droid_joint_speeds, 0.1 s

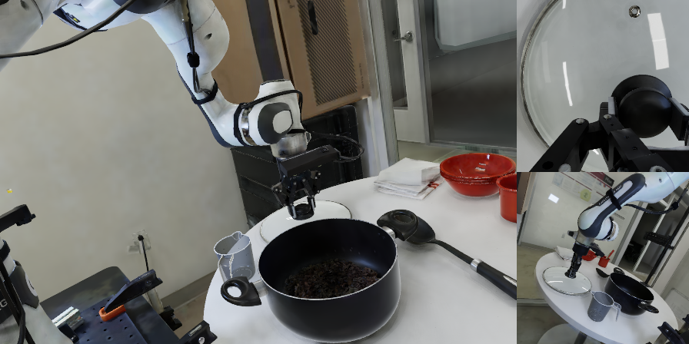R joints 13 55 1 -95 -1 151 -57, 640 163 45, 1 0 -100, -95 31 0, 46. Camera 93 -501 469, 52 79 -32, 76 -60 -23

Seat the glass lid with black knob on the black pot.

[0.00, 0.01, 0.00, 0.02, 0.00, -0.01, 0.00, 0.92]
